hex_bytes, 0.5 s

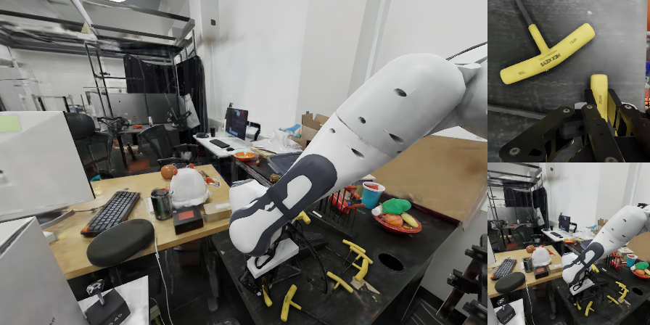R 65 553 352, 20 95 -24, -87 6 -48, 17. Camera 569, 0 36 93, 100 -1 0

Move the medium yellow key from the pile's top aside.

8057FB7FD80080080099F
